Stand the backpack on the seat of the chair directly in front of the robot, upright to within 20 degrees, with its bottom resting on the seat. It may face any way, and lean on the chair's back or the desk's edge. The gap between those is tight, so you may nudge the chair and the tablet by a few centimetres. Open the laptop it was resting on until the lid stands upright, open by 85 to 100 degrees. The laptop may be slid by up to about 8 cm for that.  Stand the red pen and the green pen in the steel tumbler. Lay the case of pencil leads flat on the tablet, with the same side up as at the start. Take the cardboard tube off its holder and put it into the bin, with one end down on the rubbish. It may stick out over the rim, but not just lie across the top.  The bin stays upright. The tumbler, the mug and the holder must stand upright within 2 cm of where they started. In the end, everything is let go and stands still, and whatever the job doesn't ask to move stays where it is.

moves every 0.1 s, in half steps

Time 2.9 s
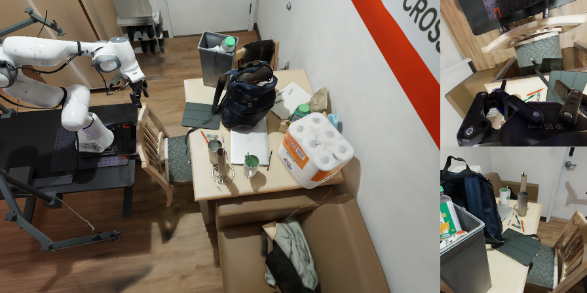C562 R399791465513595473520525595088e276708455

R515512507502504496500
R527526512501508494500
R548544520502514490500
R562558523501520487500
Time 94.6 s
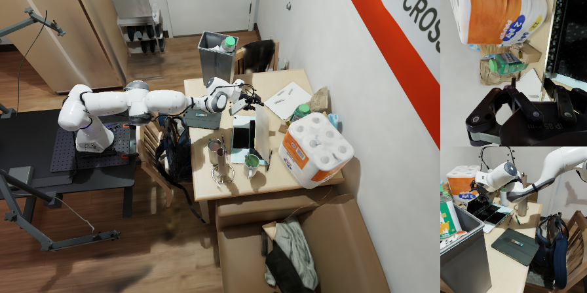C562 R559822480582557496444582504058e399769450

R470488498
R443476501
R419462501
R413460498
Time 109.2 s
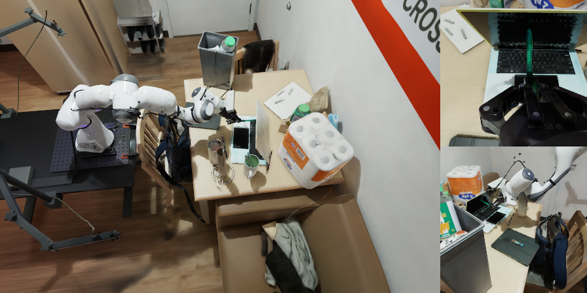C562 R530841469568573495492500400010e392746440

R579462485
R581460482
R583460481
R583462481
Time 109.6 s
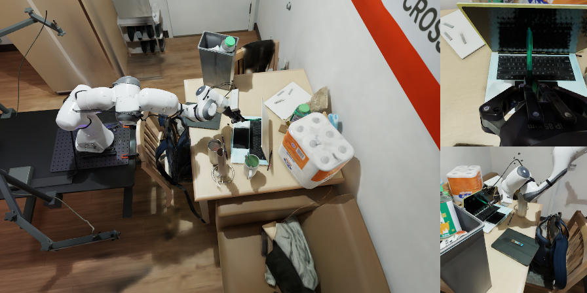C562 R536839469568573494492500400010e394750440

R583462481
R580466479
R569470478
R563472476
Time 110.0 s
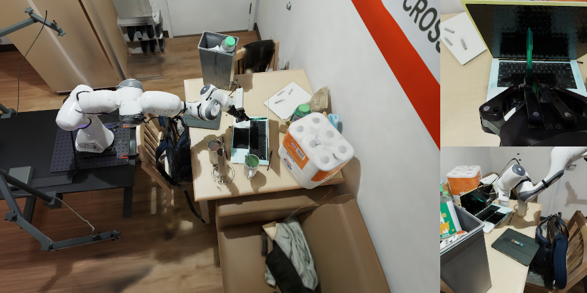C562 R542838469569572494492499400010e396755440

R559474476
R556474477
R555474476
R553474476
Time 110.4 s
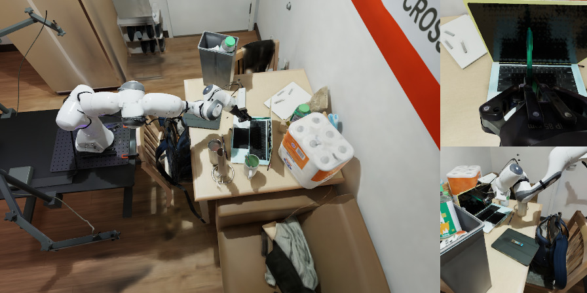C562 R545837469569572495493500400010e397759440

R553476476
R546478475
R539480476
R533482475
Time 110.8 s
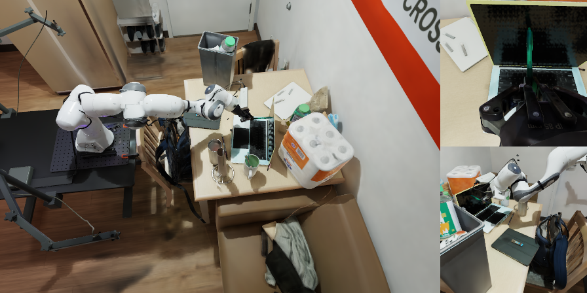C562 R548836470569572495493500400010e398762441

R529482474
R527482475
R525482474
R523482473
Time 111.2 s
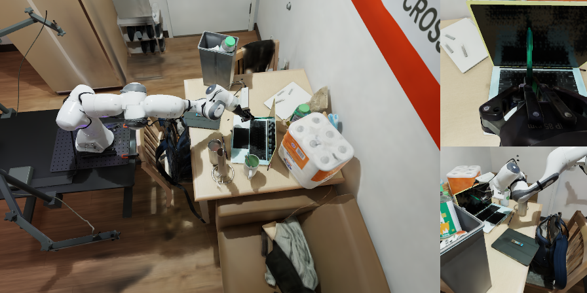C562 R549836469569572495493501400010e398764442

R520484474
R515484476
R510488483
R504492491
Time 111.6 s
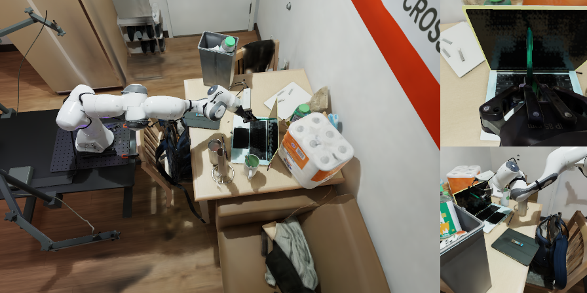C562 R552834466570571494491500400010e398766442

hold
R497500503
R494502504
R494502504
R494502504
R494502504
R494502504
R494502504
R495502502
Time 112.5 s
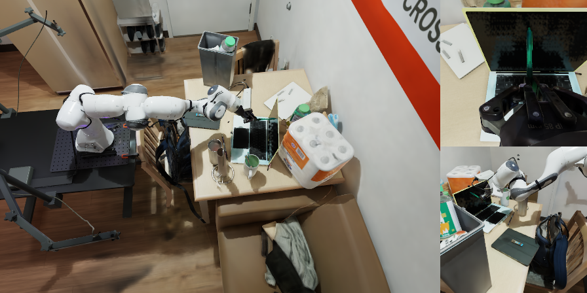C562 R552834466570571494491501400010e398766442

R495502502
R496502500
hold
hold
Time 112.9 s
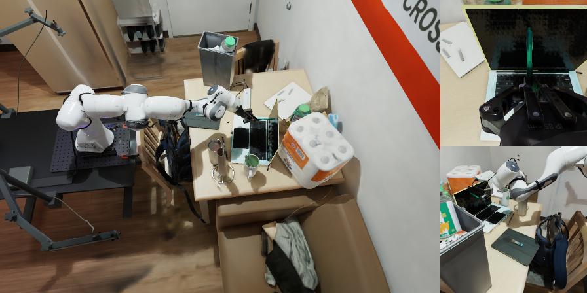C562 R552834466570571494491501400010e398766442

R498496499
R500496500
R499496502
R499496502
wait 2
